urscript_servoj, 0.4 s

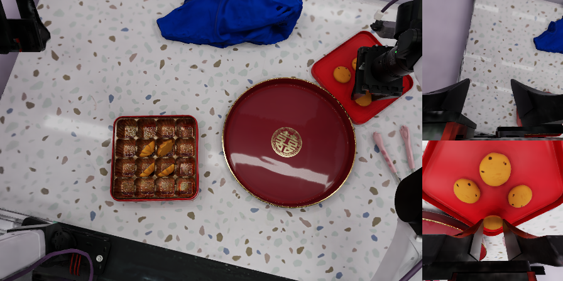R joints 4 141 125 -63 0 -4, 486 -275 27, 18 1 -98, 14 -99 1, 41. L joints 18 83 78 -41 4 4, 370 416 219, 68 15 -71, 22 -98 0, 89. Camera 145 19 735, 21 4 -98, 22 -97 1
servoj([0.0624, 2.4547, 2.1766, -1.1066, 0.0040, -0.0742]) # right
rq_move(137) # right
servoj([0.3116, 1.4539, 1.3676, -0.7079, 0.0655, 0.0696]) # left
rq_move(0) # left

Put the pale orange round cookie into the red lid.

servoj([0.0609, 2.4554, 2.1889, -1.1088, -0.0101, -0.0787]) # right
rq_move(167) # right
